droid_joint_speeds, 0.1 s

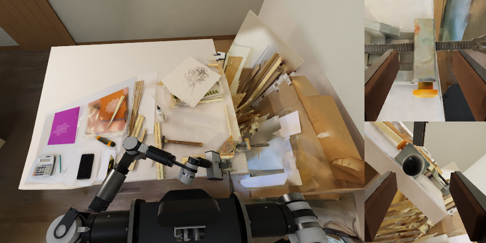R joints -111 67 -19 -113 58 -100 -144, 79 -272 44, 99 10 6, 2 -69 73, 41. L joints 5 116 -3 -92 -67 59 -29, 240 -232 63, -2 -65 -76, -100 3 0, 41. Camera 61 6 1038, 46 -1 -89, -5 -100 -2

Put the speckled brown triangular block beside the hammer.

[0.99, -1.17, -0.31, 0.02, -0.40, 0.30, 0.27, 0.44, -0.35, -0.11, -0.43, -0.19, -0.33, 0.30, -0.02, 0.47]
